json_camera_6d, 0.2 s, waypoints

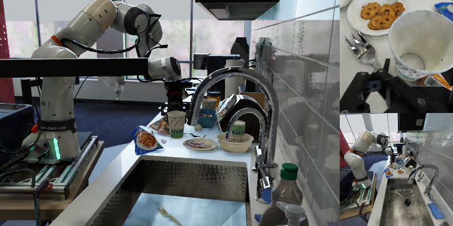R 33 43 1497, 7 84 -54, -99 0 -12, 80. Camera 629, 0 -97 -23
{"arm": {"position": [0.033, 0.043, 1.497], "rotation": [0.098, -0.539, -0.836, -0.993, 0.003, -0.118], "gripper": 0.080}}

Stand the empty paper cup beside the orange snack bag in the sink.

{"arm": {"position": [0.028, 0.043, 1.491], "rotation": [0.077, -0.523, -0.849, -0.994, 0.023, -0.104], "gripper": 0.080}}
